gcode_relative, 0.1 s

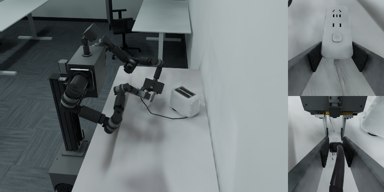R 380 98 121, 33 67 -67, 90 -43 0, 25. L 406 158 48, -27 -57 -77, -91 42 1, 49. Camera 543 -1561 1262, -8 82 -56, 99 10 0

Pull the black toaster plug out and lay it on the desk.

T1 G91 G1 X12.3 Y-39.1 Z-5.3 A-0.8 B0.8 C-3.4 S0.0
T2 G91 G1 X0.0 Y0.0 Z0.0 A0.0 B0.0 C0.0 S37.7
